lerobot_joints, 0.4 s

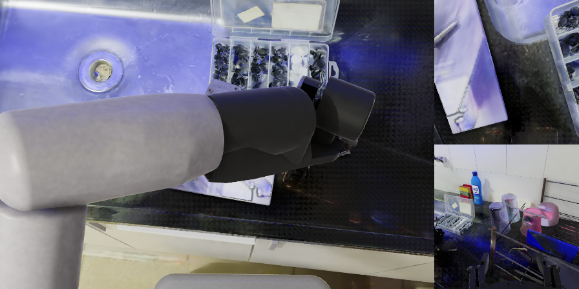R joints -50 29 92 -123 53 44 65, 258 -439 240, 90 33 -27, 34 -94 -1, 70. L joints -117 -9 124 -79 116 -41 51, 366 -86 13, 1 0 -100, 93 -37 1, 4. Camera 157 9 861, 27 4 -96, 2 -100 -4
{"right_j1.pos": -50.0, "right_j2.pos": 29.5, "right_j3.pos": 91.8, "right_j4.pos": -123.4, "right_j5.pos": 52.6, "right_j6.pos": 43.6, "right_j7.pos": 64.5, "right_grip.pos": 100, "left_j1.pos": -116.7, "left_j2.pos": -9.0, "left_j3.pos": 124.4, "left_j4.pos": -79.1, "left_j5.pos": 115.6, "left_j6.pos": -41.2, "left_j7.pos": 51.1, "left_grip.pos": 6}

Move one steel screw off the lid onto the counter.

{"right_j1.pos": -50.0, "right_j2.pos": 29.5, "right_j3.pos": 91.8, "right_j4.pos": -123.4, "right_j5.pos": 52.6, "right_j6.pos": 43.6, "right_j7.pos": 64.5, "right_grip.pos": 100, "left_j1.pos": -116.4, "left_j2.pos": -9.0, "left_j3.pos": 124.4, "left_j4.pos": -79.1, "left_j5.pos": 115.7, "left_j6.pos": -41.2, "left_j7.pos": 51.1, "left_grip.pos": 24}
